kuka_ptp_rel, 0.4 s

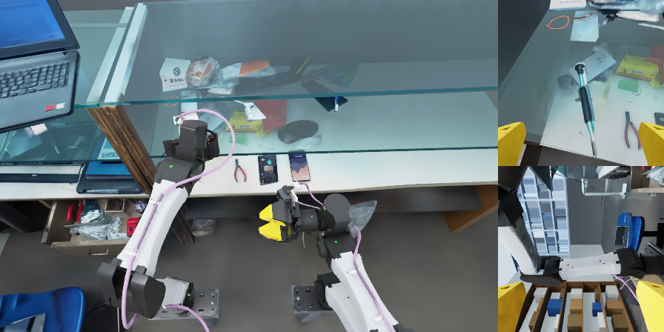R joints 9 42 22 22 -81 92, 147 -32 247, 0 100 1, 0 1 -100, 92. L joints -18 79 81 -39 -25 -14, 393 164 284, 82 18 -55, 18 -98 -5, 93. Camera -132 -1 956, 54 0 -84, -4 -100 -3

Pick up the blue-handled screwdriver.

R: GRIP(93.0)
L: PTP_REL {A1 1.01, A2 1.52, A3 0.35, A4 0.19, A5 0.40, A6 -0.43}
L: GRIP(93.0)
